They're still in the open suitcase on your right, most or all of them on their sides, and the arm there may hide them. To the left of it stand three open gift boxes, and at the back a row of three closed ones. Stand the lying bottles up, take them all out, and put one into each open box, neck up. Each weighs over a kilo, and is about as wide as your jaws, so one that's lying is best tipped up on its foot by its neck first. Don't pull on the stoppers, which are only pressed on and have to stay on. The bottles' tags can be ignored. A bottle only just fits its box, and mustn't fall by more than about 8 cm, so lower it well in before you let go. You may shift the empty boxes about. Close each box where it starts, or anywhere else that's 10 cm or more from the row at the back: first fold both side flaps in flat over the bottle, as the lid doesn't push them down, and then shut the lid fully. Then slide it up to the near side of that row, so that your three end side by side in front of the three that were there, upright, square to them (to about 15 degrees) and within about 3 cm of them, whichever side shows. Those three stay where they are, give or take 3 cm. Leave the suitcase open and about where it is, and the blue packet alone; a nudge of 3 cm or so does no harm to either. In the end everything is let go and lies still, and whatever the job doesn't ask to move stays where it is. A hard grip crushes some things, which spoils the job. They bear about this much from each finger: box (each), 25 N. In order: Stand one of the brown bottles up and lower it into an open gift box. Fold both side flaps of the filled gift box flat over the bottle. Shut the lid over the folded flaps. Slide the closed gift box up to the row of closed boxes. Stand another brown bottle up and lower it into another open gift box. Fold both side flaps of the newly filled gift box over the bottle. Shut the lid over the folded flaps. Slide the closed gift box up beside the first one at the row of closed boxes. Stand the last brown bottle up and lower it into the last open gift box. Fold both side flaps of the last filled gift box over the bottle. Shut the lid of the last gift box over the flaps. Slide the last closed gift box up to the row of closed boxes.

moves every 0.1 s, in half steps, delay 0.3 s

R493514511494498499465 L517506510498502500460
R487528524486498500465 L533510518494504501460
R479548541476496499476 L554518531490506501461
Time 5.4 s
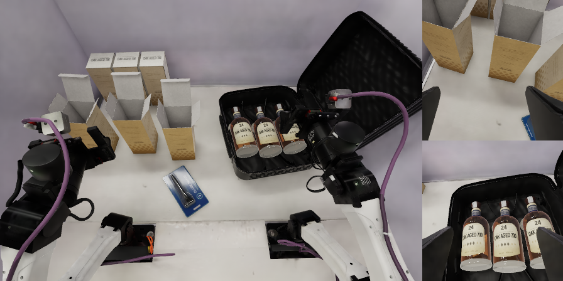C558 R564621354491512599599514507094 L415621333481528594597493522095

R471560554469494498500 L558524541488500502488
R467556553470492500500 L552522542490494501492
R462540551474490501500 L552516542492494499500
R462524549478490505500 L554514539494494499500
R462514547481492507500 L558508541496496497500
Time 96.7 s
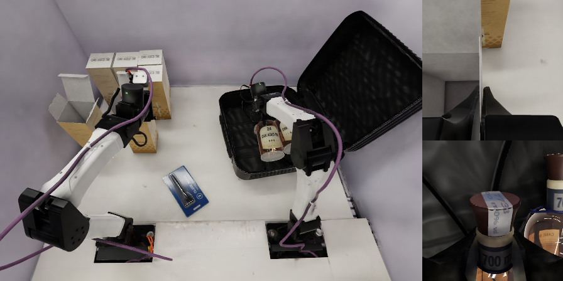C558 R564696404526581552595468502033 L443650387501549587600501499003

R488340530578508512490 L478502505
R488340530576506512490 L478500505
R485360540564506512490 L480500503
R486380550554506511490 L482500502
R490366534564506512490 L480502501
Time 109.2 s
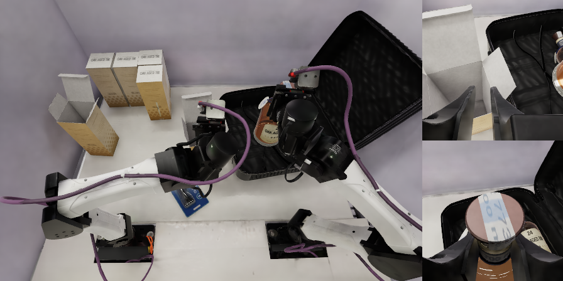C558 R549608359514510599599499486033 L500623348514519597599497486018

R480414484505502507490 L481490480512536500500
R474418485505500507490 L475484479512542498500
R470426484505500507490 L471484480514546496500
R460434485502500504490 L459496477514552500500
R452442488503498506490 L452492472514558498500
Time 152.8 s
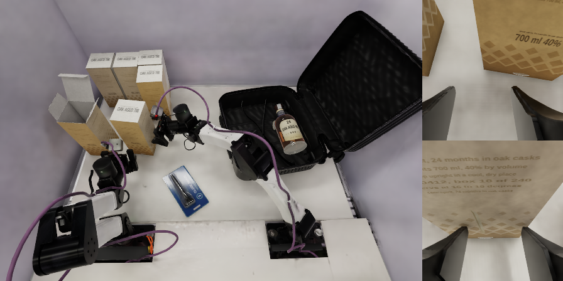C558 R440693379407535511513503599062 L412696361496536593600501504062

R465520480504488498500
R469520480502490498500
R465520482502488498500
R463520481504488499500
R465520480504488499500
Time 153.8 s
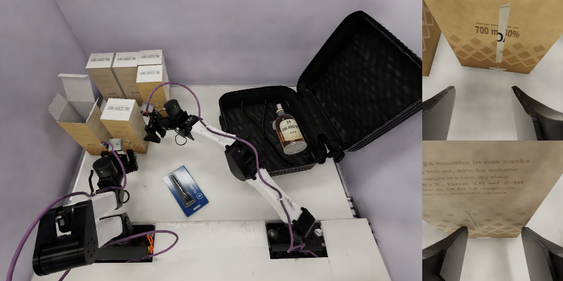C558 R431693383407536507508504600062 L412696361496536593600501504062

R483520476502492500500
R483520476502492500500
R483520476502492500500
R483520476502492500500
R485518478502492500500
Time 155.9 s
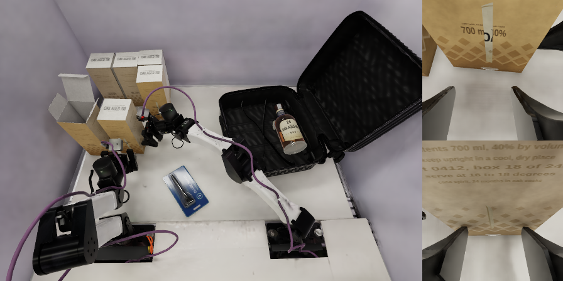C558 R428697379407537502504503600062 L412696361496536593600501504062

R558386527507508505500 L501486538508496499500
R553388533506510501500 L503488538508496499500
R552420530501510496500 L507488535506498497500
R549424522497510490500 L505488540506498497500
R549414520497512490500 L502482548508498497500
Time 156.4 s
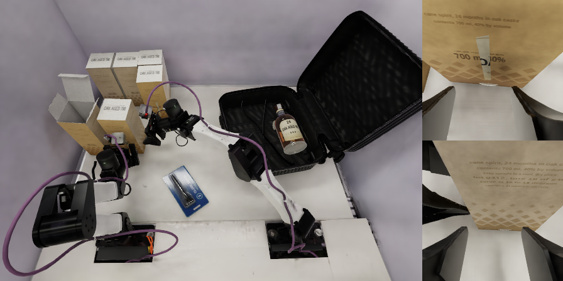C558 R432687375406535498499503600062 L412697367496538592600501504062

R547406522497512492500 L501478552510498499500
R551396522497512492500 L498476561512496498500
R553394521497512492500 L497472567512496498500
R555406521495512491500 L497470567514496498500
R561418520492514487500 L496466577514496498500
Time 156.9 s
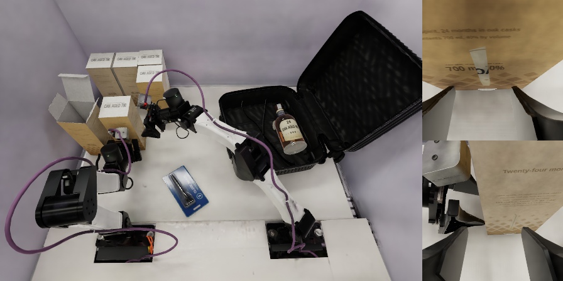C558 R434671375406533498498501600062 L413699374497541591600501503062

R567434520488516483500 L496468581514498498500
R561480522485516480500 L497470569514498498500
R581536532476524469500 L497472573512498498500
R598578542469532460500 L500474575512498498500
R616592552468538456500 L498476579510498499500
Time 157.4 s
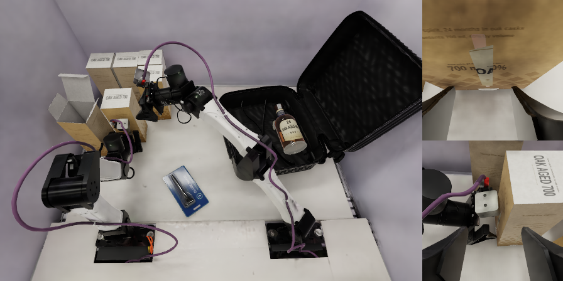C558 R437641375403525501499493600062 L412699385496540591600501504062

R632574553475544459500 L500476577510500499500
R636526551490546469500 L500478564510500499500
R631500548497544476500 L499482557508500497500
R627502548499544478500 L501484554508500497500
R627520550497544476500 L501484554506500497500
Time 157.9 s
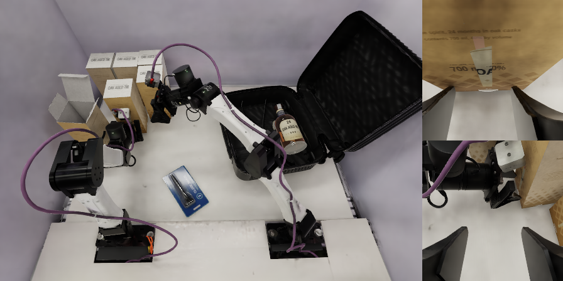C558 R450653378410543505510508599062 L411698397495538592600502505062

R602528543497538478500 L503484542506500497500
R604534543495538476500 L503484540506500497500
R610534538493538477500 L503486540506502497500
R626536538490542473500 L502486548506502497500
R613526532493538477500 L503486540508502497500
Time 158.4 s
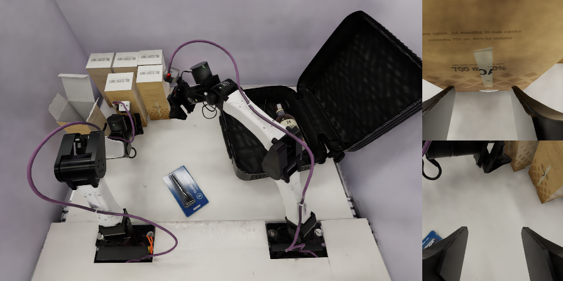C558 R466653382416551519526507596062 L410698406495538592600502505062

R617524531493538477500 L503486526508502497500
R622534522490538473500 L506486513506502497500
R634544523486542472500 L506486511506502497500
R617540519486538474500 L506486511506502497500
R623540518486538474500 L506486511506500497500
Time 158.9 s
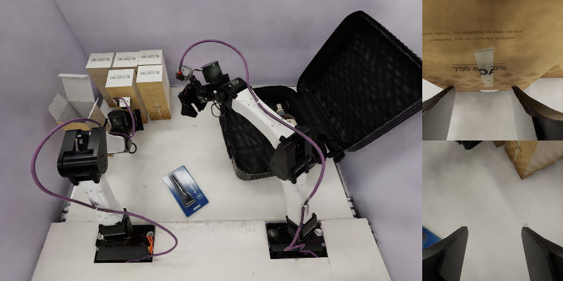C558 R478656388424557530539505592062 L410698411495538592600502505062

R627542514484540472500 L506486511506502497500
R641548512482542470500 L506486511506502497500
R622540508484538474500 L505488509506502499500
R626540508484540474500 L505488507
R628542504484540472500 L505488505
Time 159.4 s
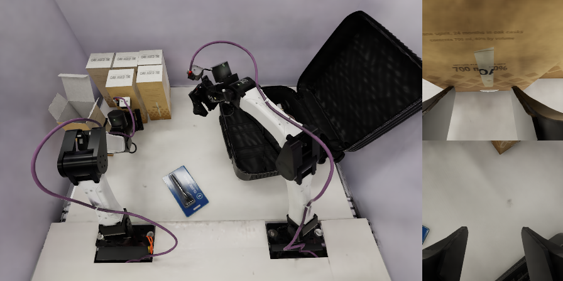C558 R490660392433564538551503586062 L410697411495538592600501505062

R642544504482544470500 L505488505
R625538500483538474500 L505490505
R631538501483540474500 L505488505
R633540497482540472500 L505490505
R641546496482544470500 L503490506
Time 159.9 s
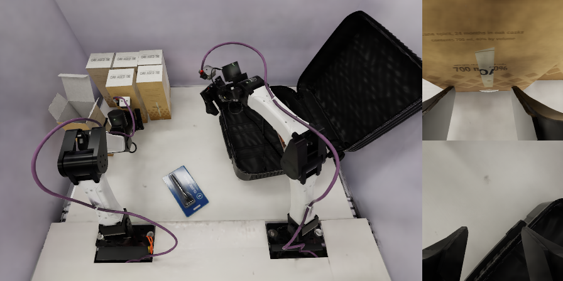C558 R504664396445571544563500578062 L410697411495538592600501505062

R624540492483538474500 L502490504
R628540491483540474500 L500494502
R630538491483540474500
R642544492480544470500
R625542486481540474500
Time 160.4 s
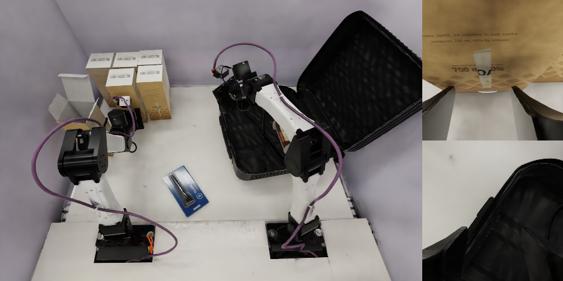C558 R518668400458577549573496568062 L410696412496536593600501504062

R627546486480540472500
R627552486478540473500
R640558488478544469500
R625556486478538473500
R627560487476540471500
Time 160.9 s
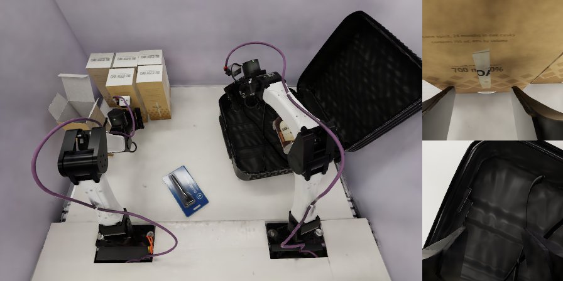C558 R531669404471580552581492557062 L411696412496535593600501504062

R627564487476540471500
R638566490474544469500
R621552488479540475500
R625544488481540474500
R625540486480540472500
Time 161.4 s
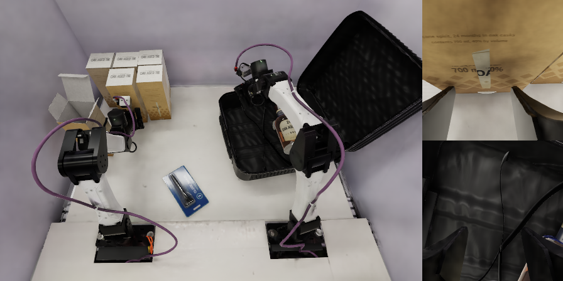C558 R545674406486584552588486546062 L411696412496535593600501504062

R629540487480542470500
R619542485480538472500
R614542477479538475500
R603536472481534476500
R596530475483532478500
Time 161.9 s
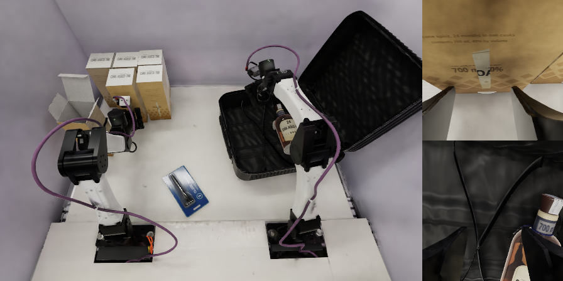C558 R559679410500587550592480534062 L411696412496535593600501504062

R591530472481530478500
R587530473481530480500
R581528469481528480500
R576528466482526482500
R574526466482524482500
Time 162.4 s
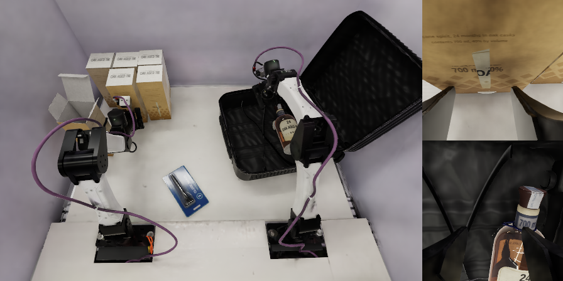C558 R568682412510588547594475525062 L411696412496535593600501504062

R574524466484524482500
R575524468484524482500
R568524465484524484500
R562522466484522484500
R558522462484520486500
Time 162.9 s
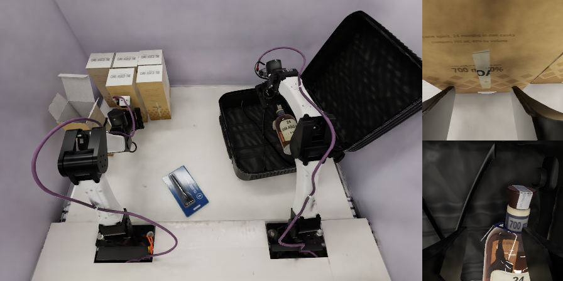C558 R572683413515588546594473521062 L411696412496535593600501504062

R554520463484520486500
R554520463484520486500
R554520463484518486500
R550518465484516488500
R537516473487512490500
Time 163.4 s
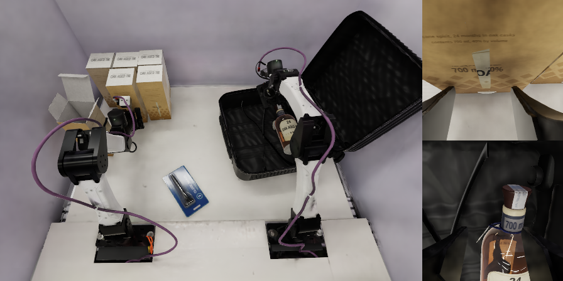C558 R574683413517588545594472520062 L411696412496535593600501504062

R519514479491508493500
R505510489493502495500
R498504496
R496502499
R496502501
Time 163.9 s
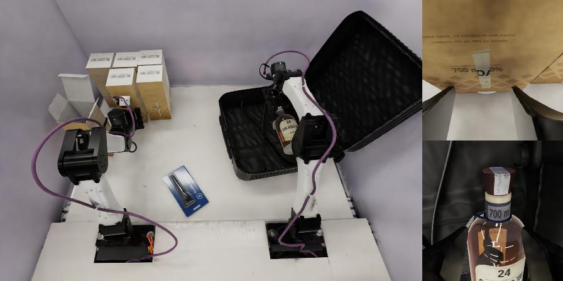C558 R581685409525589538594468514062 L411696412496535593600501504062

R496500502
R496500502
R496500502
R496500502
R496500502
R496500502
R496500502
R496500502
R502514504500500500500 L507496489
R509528505498502500500 L513490478
R521552507494504501500 L526478454
R531574508490506499500 L538472433
R534582510492506499500 L542468420
R538578511496506501500 L536468419492498499500
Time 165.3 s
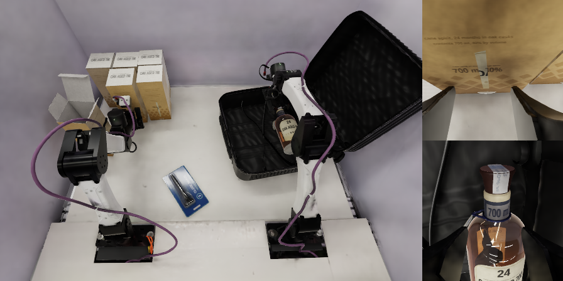C558 R581687409526590536594467514062 L411694411496534594600501504062

R532552510 L521490431486496498500
R522524513 L513496430481496496500
R511506511 L513504428475496497500
R507502509 L514508424471498496500
R507502505 L516496421473500495500
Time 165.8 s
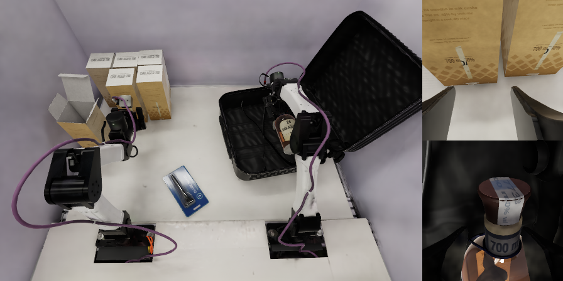C558 R585700409527591530594468513062 L419678401499526597600502501062

R508504503 L516496419471500496500
R508504503 L516502419469500496500
R506504501 L518504421467500496500
R506502499 L516500423467500496500
L515492429469500498500
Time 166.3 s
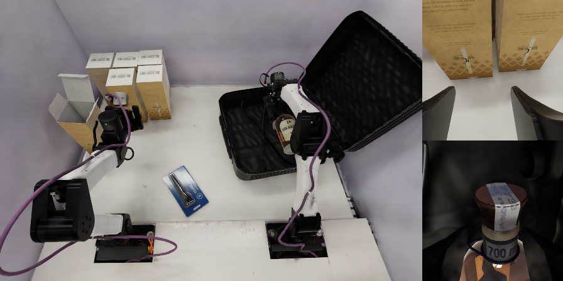C558 R586701411527591532594468512062 L421664391500526597600502499062

L509482430471500498500
L505480429471500498500
R498496502 L501490433471500498500
R500496500 L490492435469500498500
R500496500 L478496436467502498500
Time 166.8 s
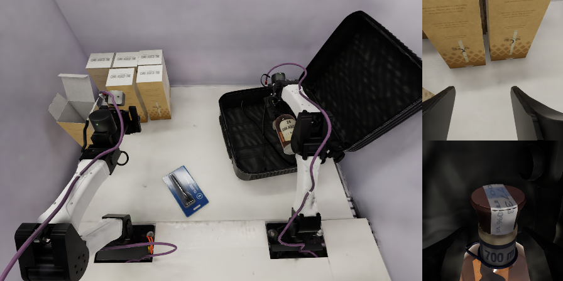C558 R587702411527591531594468512062 L424652380503529596600502496062

R500496500 L477508447469502498500
L459510451470504500500
R500496500 L450514454470506500500
R500496500 L450514460472508500500
L445514465474510499500
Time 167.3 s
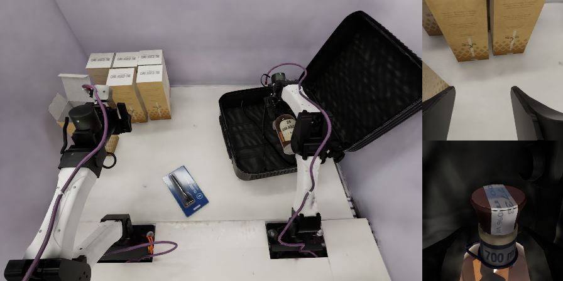C558 R586702411527591532594468512062 L421640371503532595600501496062

L450520470473514497500
L444522473473514495500
L465528480475512495500
L478530483477514493500
L486530484479514493500
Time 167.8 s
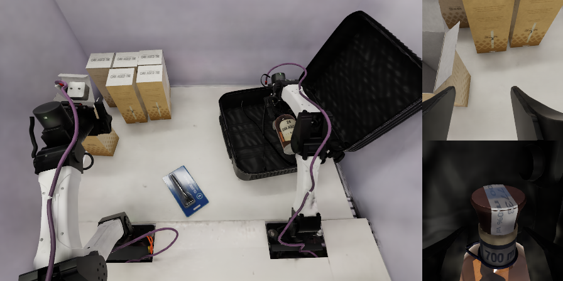C558 R586702411527591532594468512062 L407634366501537593600503498062

L478526485481512492500
L476526485481508492500
L486528486481510490500
L492528487483508490500
L492528487483508490500
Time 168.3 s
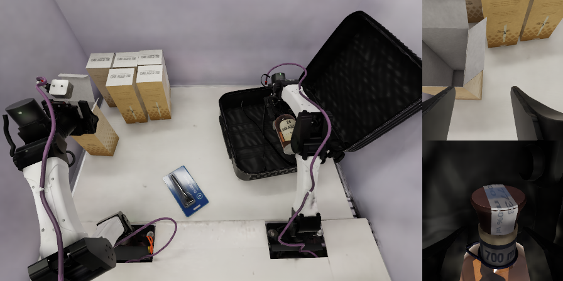C558 R586702411527591532594468512062 L399632364503540591600505495062

L493530489485506490500
L491528489484506488500
L491530489484504488500
L497530490484504488500
L503532492484504488500
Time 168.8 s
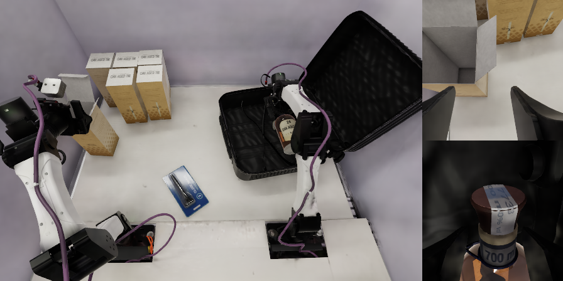C558 R586702411527591532594468512062 L395631363504542591600505493062

L507532493486504488500
L507532493486504488500
L505532493486504488500
L505532493486502488500
L503528494487502490500
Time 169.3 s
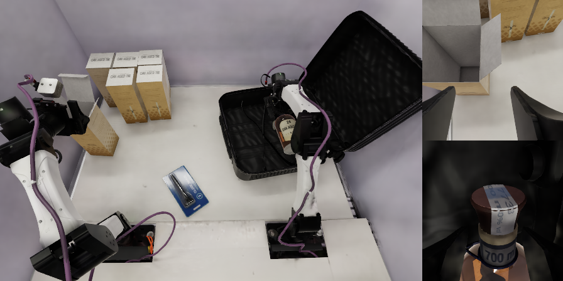C558 R586702411527591532594468512062 L394631363505543590600505492062

L505520493491502493500
L503508496496500497500
L502502498
hold
hold
